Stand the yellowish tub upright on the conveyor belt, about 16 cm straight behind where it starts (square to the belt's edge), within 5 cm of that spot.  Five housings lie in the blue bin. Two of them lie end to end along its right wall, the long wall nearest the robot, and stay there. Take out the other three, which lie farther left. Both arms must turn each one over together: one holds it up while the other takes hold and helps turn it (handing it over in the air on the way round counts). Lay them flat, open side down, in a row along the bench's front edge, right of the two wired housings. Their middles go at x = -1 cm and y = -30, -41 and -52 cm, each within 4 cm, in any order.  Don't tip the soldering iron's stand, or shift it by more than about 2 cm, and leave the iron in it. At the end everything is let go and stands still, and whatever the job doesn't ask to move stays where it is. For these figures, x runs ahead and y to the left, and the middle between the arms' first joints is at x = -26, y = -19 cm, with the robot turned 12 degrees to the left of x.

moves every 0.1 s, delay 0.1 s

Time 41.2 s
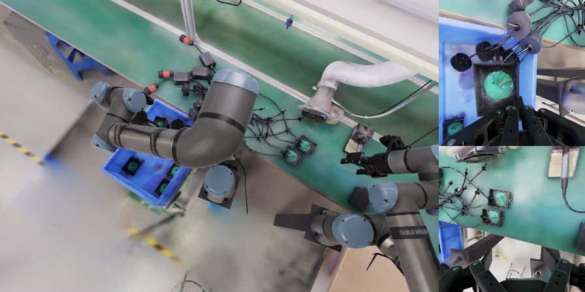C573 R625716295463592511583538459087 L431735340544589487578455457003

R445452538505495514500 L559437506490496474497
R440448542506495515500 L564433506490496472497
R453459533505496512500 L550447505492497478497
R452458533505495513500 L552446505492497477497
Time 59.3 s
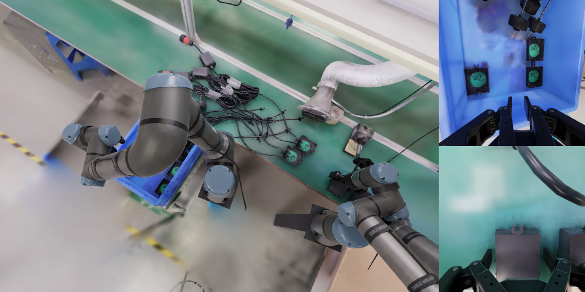C573 R642767283500600500584500446087 L388761305528594480580466451024

L478555499503501516500
L478557499503501517500
L480557498503501518500
L482553498503501518500
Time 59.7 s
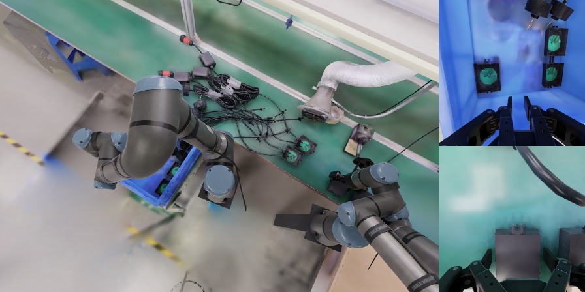C573 R642767283500600500584500446087 L383772305518597482583475450024

L485548498502501518500
L489541498502501517500
L492533498502501515500
L495526498502501513500
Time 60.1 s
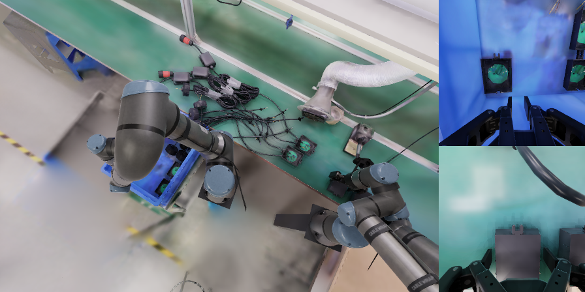C573 R642767283500600500584500446087 L379785304503599484585489449024

L497518499501501509500
L499512499501501506500
L500507499500500503500
L500504500
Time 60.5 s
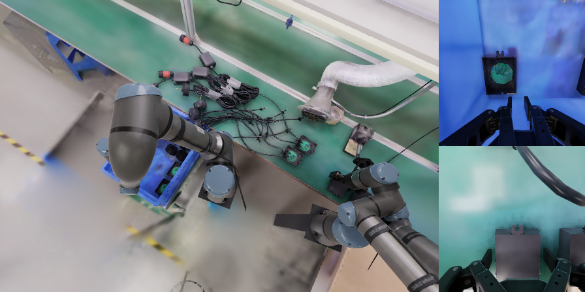C573 R642767283500600500584500446087 L378791304492599485585499448024

L500502500
hold
hold
hold
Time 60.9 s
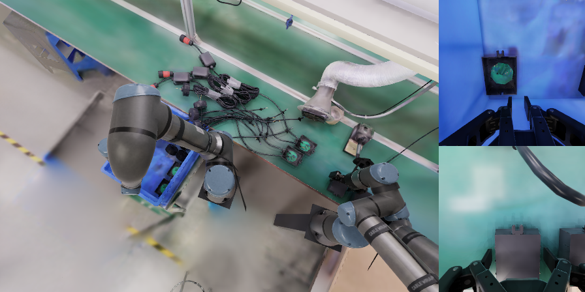C573 R642767283500600500584500446087 L378792304492599485586499448024

L500508500
L500522500
L500529500
L500525500
L499518500
L499510500
